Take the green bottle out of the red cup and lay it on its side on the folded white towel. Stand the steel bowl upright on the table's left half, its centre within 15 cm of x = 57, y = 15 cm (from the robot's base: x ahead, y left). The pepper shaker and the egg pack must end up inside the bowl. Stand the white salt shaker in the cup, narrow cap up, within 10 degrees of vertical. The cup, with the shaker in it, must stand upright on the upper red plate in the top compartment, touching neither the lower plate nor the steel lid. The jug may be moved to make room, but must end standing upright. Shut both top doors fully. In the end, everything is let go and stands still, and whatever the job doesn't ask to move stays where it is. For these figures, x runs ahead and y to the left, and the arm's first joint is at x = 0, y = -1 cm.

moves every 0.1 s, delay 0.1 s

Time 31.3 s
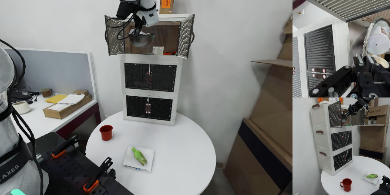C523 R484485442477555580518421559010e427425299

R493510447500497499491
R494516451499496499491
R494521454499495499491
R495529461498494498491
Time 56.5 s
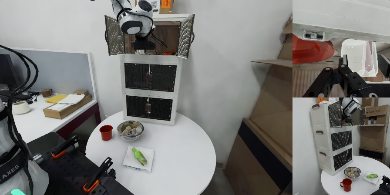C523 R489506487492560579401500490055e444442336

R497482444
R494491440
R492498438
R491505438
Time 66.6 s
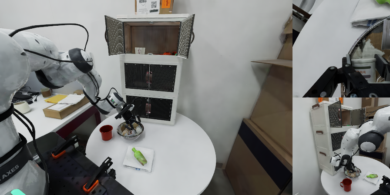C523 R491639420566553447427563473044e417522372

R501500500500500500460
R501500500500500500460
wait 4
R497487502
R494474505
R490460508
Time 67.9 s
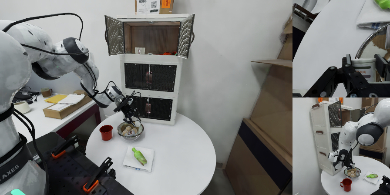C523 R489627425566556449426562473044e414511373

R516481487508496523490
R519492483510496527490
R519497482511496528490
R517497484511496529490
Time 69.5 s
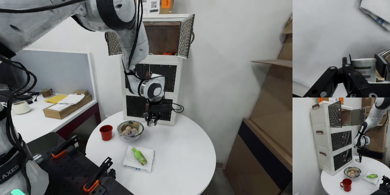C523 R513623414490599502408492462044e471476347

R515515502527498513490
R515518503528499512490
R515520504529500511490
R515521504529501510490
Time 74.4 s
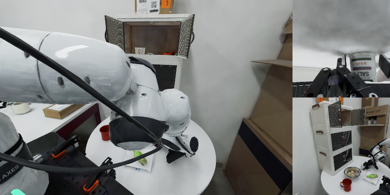C523 R523654414461560570413500451059e494528312

hold
hold
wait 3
R503492492
R509485483
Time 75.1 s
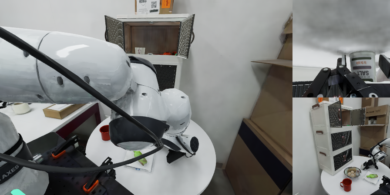C523 R523654413461560570413499452059e495526310

R512476478495502498500
R513470475490504497500
R508469480483507495500
R502470485477509494500e501426523
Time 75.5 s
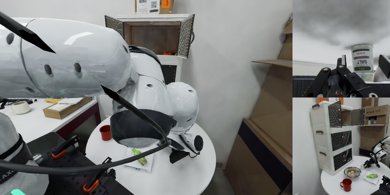C523 R528648409464562569411500454059e497519308

R497472490473510494500e493424538
R496474492471510493500
R497476495470511492500
R498476497471511491500
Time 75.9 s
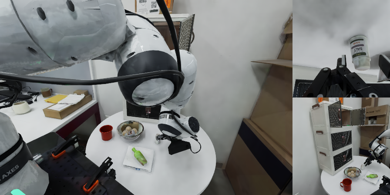C523 R528640406473578557407495463059e496502315

R498478500471512491500
R498480504472512491500
R497482510473513490500
R497485514475512490500
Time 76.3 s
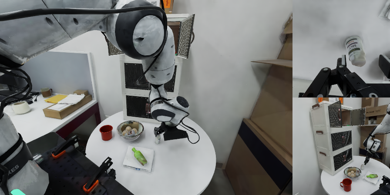C523 R526635405485594532403493477059e484487335

R497489513482509492500
R496493513485506494500
R497496509487505496500
R498498508487505496500
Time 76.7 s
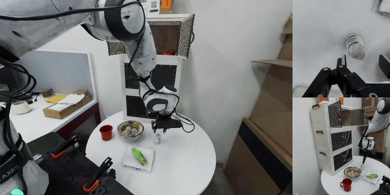C523 R525632408494598517401496486059e472482348

R499498510490503497500
R498497515490503497500
R497497517490503497500
R498498518489503496500
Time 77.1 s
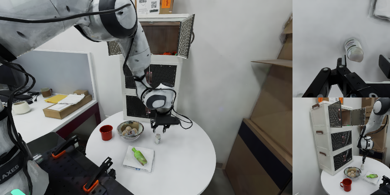C523 R524631408496600509400497491059e467482353

R498500518491502496500
R499502517494500497500
R501505514496499498500
R503507512497499498500
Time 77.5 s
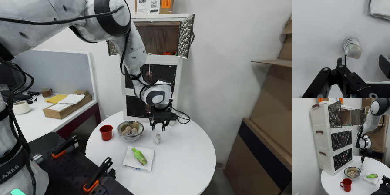C523 R523629410498600502400498494059e462482357

R504507511498499498500
R502506512498499498500
R501505513
R501503511
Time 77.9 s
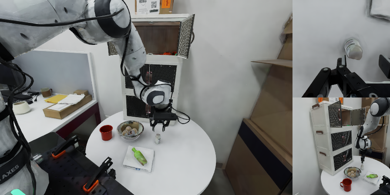C523 R523631410499600500400499494059e462483357

R502501508
R502499503
R502498500
R501498498
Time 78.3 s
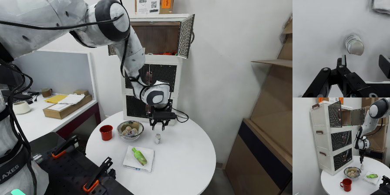C523 R524631413500600500400500493059e461485359

R500498498
R499499499
R498499499
R498499499
R498499499
R498499499
R498499499
R498499499
R499508499
R499518498
R500525499
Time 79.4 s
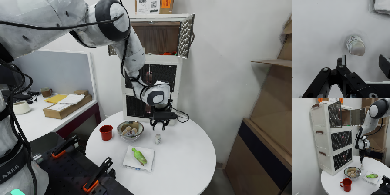C523 R524632412500600499400500494059e461486359

R501528500
R504527503
R506520507
R507518508503499499500
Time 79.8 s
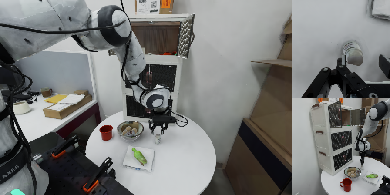C523 R522638410499600497400498494059e462489359

R508516509503499498500
R508515509503499498500
R508516508503499498500
R507516508503499498500
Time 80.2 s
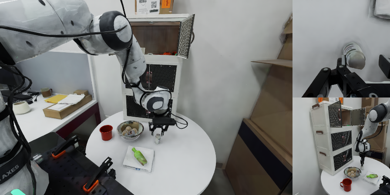C523 R522641410498600497400498494059e463492359

R507517508503499498500
R508514508503499498500
R508511508503499498500
R508508508503499498500
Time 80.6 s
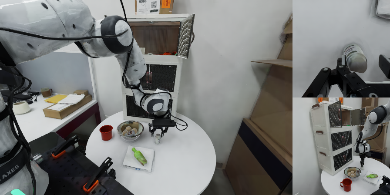C523 R522643410498600497400498494059e463494359

R507506508503499498500
R506506507503499498500
R505505506
R503504503
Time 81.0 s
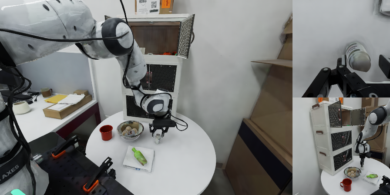C523 R524645411499600499400499494059e464496359

R502503502
hold
hold
hold
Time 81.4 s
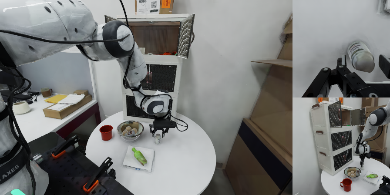C523 R524646412500600500400500493059e464497359

hold
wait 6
R499499499500501500460
R499499499500501500460
R499499499500501500460
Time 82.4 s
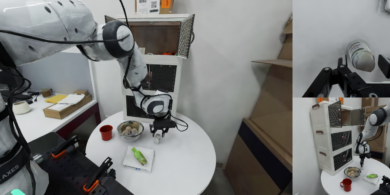C523 R524646412500600500400500493052e464497359

R499499499500501500460
R499499499500501500462
R499499499500501500463
R499499499500500500463
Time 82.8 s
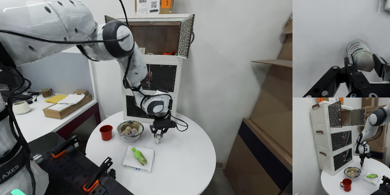C523 R524645412500600500400500493038e464497359

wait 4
R499485499
R499472499
R496450500499502500490
R492433500499504500490
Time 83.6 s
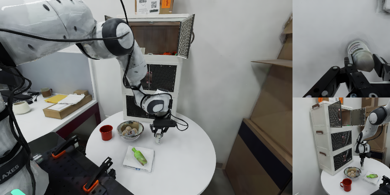C523 R525643412500600501400500494038e464494359

R478431499499511501490
R464436498498518502490
R452452496497524502490
R448466494497527502490
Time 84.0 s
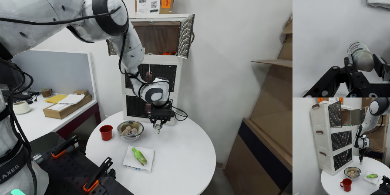C523 R519623415501600503400501507038e457478358

R448477494497528502490
R451482495497528501490
R456483497498528499490
R458482499498529499490
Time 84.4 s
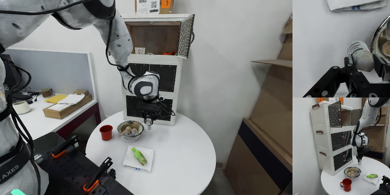C523 R505619415499600501405498531038e448470359

R459482501499529499490
R459483502499529499490
R459484502499529498490
R459486502499529498490
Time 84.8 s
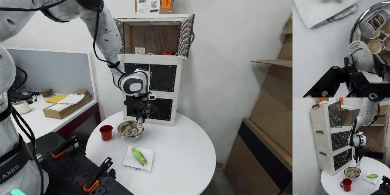C523 R491616415498600500417499556038e439465360

R459488503500529498490
R459490504500529499490
R459491505500528499490
R460492505500528499490
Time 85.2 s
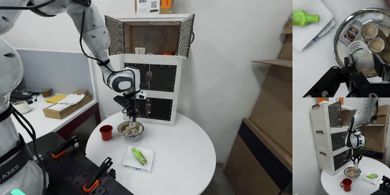C523 R477614416499600500437499577038e429461360

R460494506500528499490
R460495507500529499490
R460497507500529499490
R460499508500529499490
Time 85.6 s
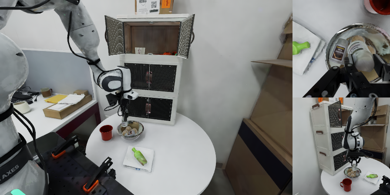C523 R464613416499600500461500592038e420460360

R459500508500529499490
R459502509500528499490
R460503509500528498490
R461505510500528498490
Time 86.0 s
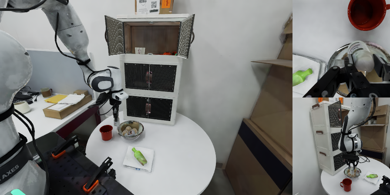C523 R451614417499600500488500599038e411459359

R474504509500520498490e480506501
R477506509500518498490e482507502
R481506509500518499490
R480507510500517499490
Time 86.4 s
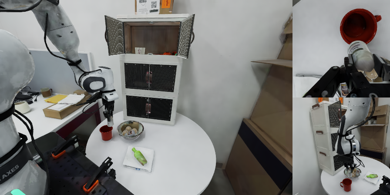C523 R441615417499600500510500599038e405460358

R483506510500513499490
R484506510500511499490
R486506511501510499490
R489505511501509499490
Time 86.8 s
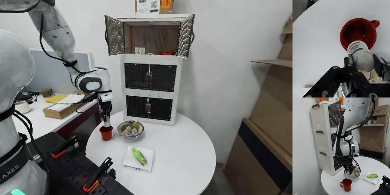C523 R435616417499600499524501597038e401460358

R490505511501508499490
R490505511500508499490
R490505512500507499490
R489505512500507499490
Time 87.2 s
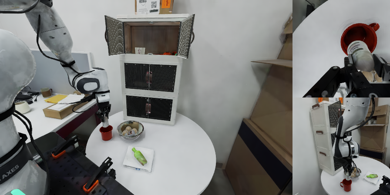C523 R432617417499600499531501595038e399461358

R492504513501506499490
R495504513501504499490
R498503513
R500503513
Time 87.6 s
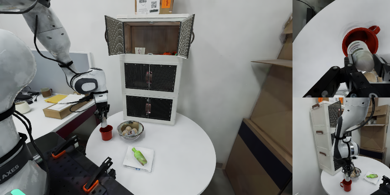C523 R430617417499600499535501594038e398461358

R500503513
R500503513
R499503511
R499503508
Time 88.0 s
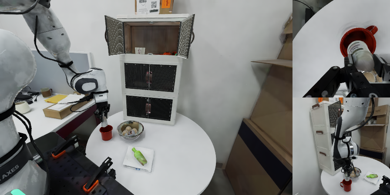C523 R430617419500600500536500593038e397462358

R499503504
hold
hold
R499499498
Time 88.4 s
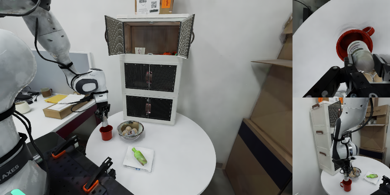C523 R430618421501600501536499593038e396463359

R499498498
R498498498
R498498498
R498498499
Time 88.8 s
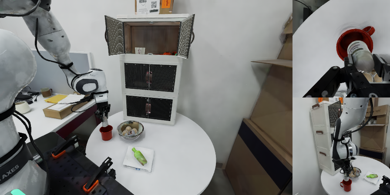C523 R430618421501600500536499593038e396464359

R498498499
R499497500
R499497500
R500506500
R501516500
R502526501
R504534501
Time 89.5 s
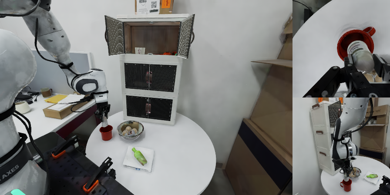C523 R429619420500600500537500593038e396464359

R507540503
R509542505
R509540506
R508538506502498498490
